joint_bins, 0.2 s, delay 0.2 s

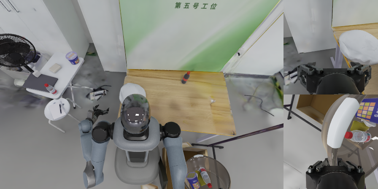R joints -161 86 83 91 -110 18 18, -350 -664 103, 4 -49 -87, 87 44 -21, 20. L joints 108 -80 -73 -135 -15 34 44, 305 328 143, 79 -23 -57, -26 -96 2, 103. Camera -176 -24 1310, 47 0 -88, 3 -100 2

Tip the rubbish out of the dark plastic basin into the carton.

132 122 104 138 121 119 63 0 128 128 128 128 128 128 128 255
